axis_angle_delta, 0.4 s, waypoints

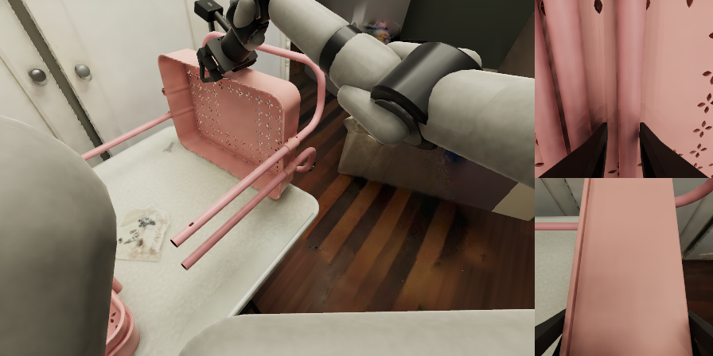R 673 172 271, 45 56 -70, 77 -64 -2, 74. L 127 521 62, -10 -19 -98, -67 -71 20, 25. Base. Camera 65 58 530, 71 0 -71, -1 -100 -2

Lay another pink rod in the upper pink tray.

right position: 0.3 -0.2 -0.1; rotation: 0.41 -0.37 -0.83 0.5; gripper: 3.3
left position: 0.5 -0.2 0.5; rotation: -0.02 -0.75 -0.66 0.8; gripper: 2.7
base: 0.0 0.0 0.0
